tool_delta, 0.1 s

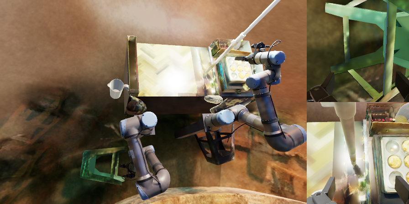R 853 976 688, -4 87 49, 100 1 6, 87. L 113 1854 -65, -32 95 1, -95 -32 4, 88. Camera 2297, 20 93 30, 98 -21 0

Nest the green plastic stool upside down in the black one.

L500513504501500500501
